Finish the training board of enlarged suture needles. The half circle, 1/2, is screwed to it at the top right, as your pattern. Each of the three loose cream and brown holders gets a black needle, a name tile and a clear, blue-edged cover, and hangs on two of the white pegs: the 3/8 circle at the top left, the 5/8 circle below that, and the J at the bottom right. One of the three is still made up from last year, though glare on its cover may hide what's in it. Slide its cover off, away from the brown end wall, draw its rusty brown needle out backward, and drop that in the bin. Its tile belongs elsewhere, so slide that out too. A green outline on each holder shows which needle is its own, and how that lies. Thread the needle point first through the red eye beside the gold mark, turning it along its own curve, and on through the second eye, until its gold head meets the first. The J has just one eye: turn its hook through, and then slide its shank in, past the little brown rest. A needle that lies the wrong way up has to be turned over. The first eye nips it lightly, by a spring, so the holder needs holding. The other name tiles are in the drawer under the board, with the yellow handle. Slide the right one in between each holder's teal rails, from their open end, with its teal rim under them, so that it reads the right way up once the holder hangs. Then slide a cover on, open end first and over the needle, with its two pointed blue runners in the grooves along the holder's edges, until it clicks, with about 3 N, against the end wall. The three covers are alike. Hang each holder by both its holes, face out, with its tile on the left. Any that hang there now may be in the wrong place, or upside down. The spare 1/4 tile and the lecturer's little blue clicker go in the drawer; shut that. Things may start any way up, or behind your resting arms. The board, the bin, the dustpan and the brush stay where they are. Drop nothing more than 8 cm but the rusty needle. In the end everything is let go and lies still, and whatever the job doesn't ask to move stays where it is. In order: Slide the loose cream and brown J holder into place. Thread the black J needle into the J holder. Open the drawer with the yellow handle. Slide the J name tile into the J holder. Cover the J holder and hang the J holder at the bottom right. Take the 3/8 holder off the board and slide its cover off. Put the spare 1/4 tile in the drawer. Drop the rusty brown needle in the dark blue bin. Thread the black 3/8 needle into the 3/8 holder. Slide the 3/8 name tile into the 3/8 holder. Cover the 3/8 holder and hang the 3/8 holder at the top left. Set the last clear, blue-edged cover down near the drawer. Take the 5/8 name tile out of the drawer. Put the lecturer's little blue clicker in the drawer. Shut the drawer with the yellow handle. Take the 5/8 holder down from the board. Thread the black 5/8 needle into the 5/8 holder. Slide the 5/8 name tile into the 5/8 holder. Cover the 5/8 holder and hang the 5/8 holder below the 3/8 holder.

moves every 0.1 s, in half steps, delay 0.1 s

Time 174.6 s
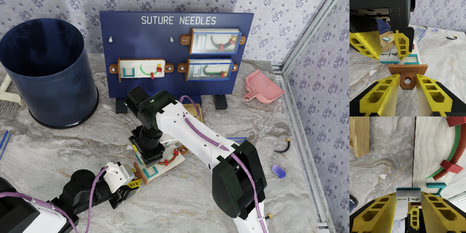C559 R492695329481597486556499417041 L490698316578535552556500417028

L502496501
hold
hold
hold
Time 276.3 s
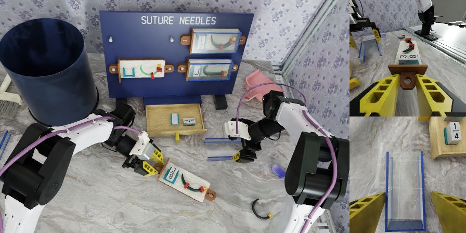C559 R564705346450587497492498600085 L506697322585532459456500410028

R499506493
hold
hold
hold
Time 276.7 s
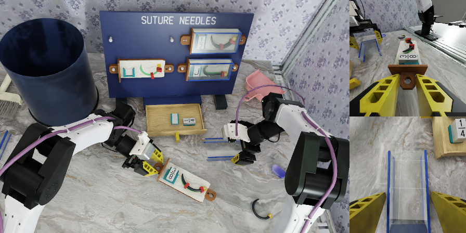C559 R564705345450587497492499600085 L506697322585532459456500410028

hold
R500498500498500499473
R500498500498500499473
R500498500498500499485
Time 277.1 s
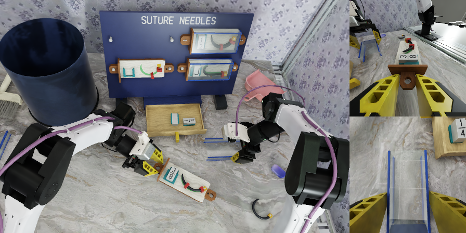C559 R564705345450587497492499600070 L506697322585532459456500410028

R500498500498500499488
R502498501498500499488
R500498500498500499488
hold
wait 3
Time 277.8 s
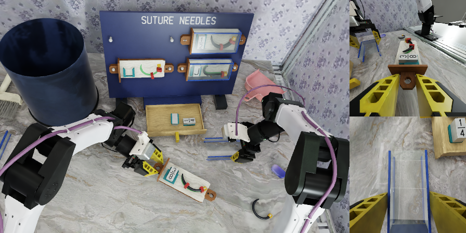C559 R564705346450587497492499600070 L506697322585532459456500410028

hold
hold
hold
hold
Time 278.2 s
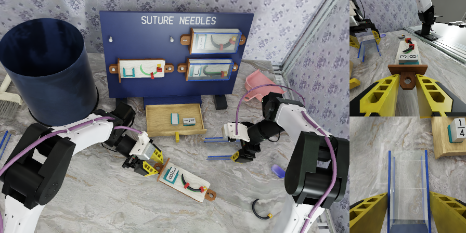C559 R564705345450587496492500600070 L506697322585532459456500410028

R500482496 L491500511501496498490
R499466491496500498490 L484500523503492497490
R499436491 L467500542503484497490
R499412493 L453500560504478495490
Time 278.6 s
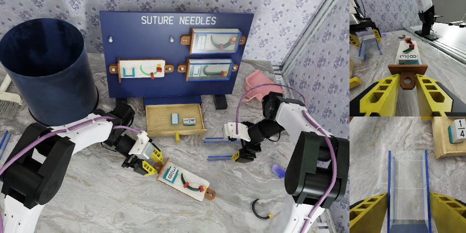C559 R564704345450587495492502600070 L505697323586532460458499409028

R499404493 L452496562504476495490
R497404492 L460490559506478496490
R498418490506500501490 L474486541504484495490
R499432493507500499490 L484482532506488496490
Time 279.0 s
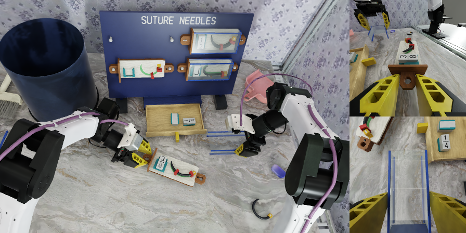C559 R564694346450587494492503600070 L497699330590532469469496405028

R498450490506498501490 L492480523507492494490
R498460495507500499490 L497480516509496495490
R500468496509500499490 L500480515509496495490
R499470497509500499490 L499480513509498495490
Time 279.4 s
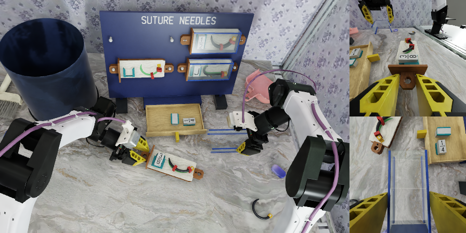C559 R564691345450586493492504600070 L496700332590532472472495404028

R496462483512502498490 L499480513510498496490
R495456470513506499490 L499480513511498494490
R490450437512516498490 L500482511509498495490
R489456419512526498490 L499488508506498496490
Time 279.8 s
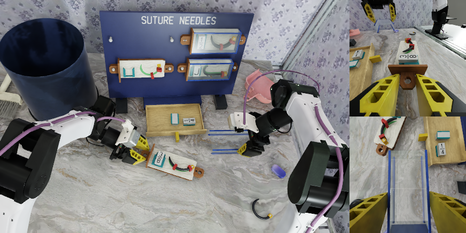C559 R564686340451587496495502600070 L496698333591532473473498404028

R486474409512536498490 L500496504
R487490412513542499490
R487514427513542501490
R490530441510542502490
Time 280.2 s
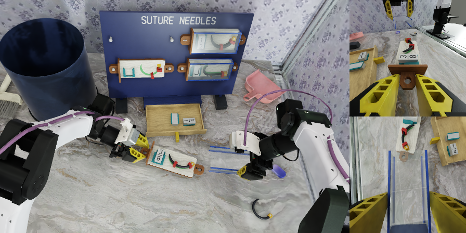C559 R561683320452588504512502599070 L496697334591532475473500404028

R494546473510532502490
R497554497510524502490
R499548517513516501490
R501538522513510501490
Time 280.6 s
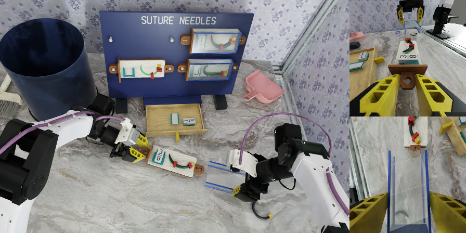C559 R560690312452588507525506597070 L496697334591532475473500404028

R502520525514506502490
R501510524515502500490
R500508522513502501490
R499506517511500500490
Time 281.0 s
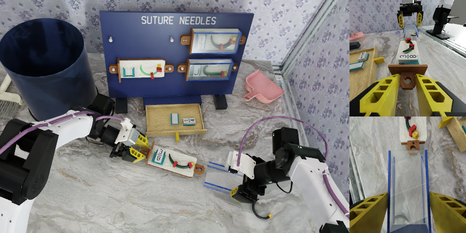C559 R560692313453588509527504596070 L496697334591532475473500404028

R500506515510500502490
R500506515510500502490
R499504513508500501490
R499502513508500501490
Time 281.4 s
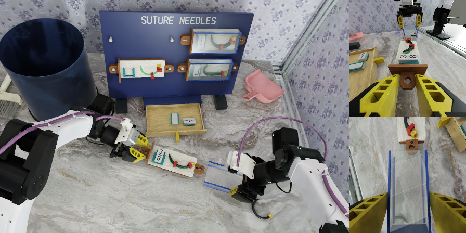C559 R560693313453588511528503596070 L496697334591531474473500404028

R499498508506500502490
R498498506
R499496502
R497498501
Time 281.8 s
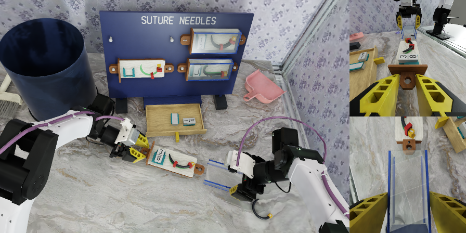C559 R560694315453587513528500596070 L496697334591531474473500404028

hold
hold
hold
hold
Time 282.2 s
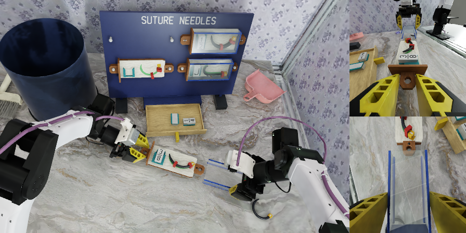C559 R560693315452587513527500596070 L496697334591531474473500404028

hold
R492500503503498499490
R482500507
R474502511
R467502512
R472502510500504500490
